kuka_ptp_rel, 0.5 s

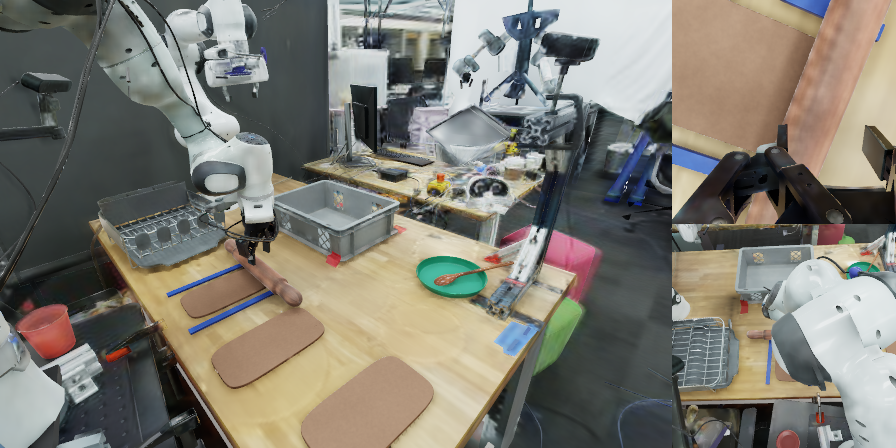R joints 41 33 -12 -125 49 156 48, 488 260 80, -1 22 -98, 90 43 9, 59. Camera 219 -526 546, 51 75 -43, 81 -58 -5

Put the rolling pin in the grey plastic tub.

PTP_REL {A1 -7.32, A2 2.57, A3 4.67, A4 1.05, A5 12.79, A6 -2.96, A7 -1.48}
GRIP(68.3)
